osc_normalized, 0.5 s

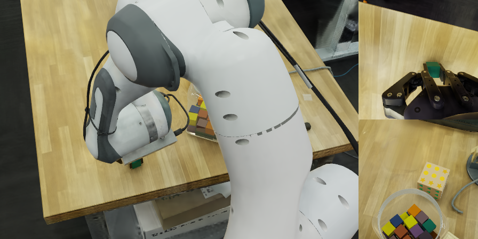R 483 47 17, 0 -1 -100, 3 100 -1, 26. Camera -168 282 1042, 54 -31 -78, -49 -87 0

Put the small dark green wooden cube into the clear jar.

[0.006, -0.166, 0.532, 0.000, 0.000, 0.000, 1.00]
